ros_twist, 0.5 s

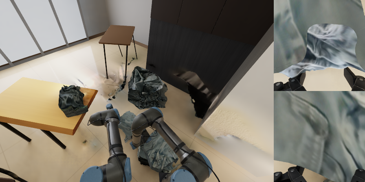R 538 13 74, 13 20 -97, 59 -80 -8, 88. L 722 287 62, -14 -19 -97, -80 59 0, 88. Camera -93 23 1515, 70 0 -72, 3 -100 3

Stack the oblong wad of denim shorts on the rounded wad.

right_twist: {linear: {x: -0.004, y: -0.005, z: 0.046}, angular: {x: 0.00, y: 0.00, z: 0.00}}
right_gripper: {position: 0.088}
left_twist: {linear: {x: -0.004, y: -0.002, z: 0.048}, angular: {x: 0.00, y: 0.00, z: 0.00}}
left_gripper: {position: 0.088}
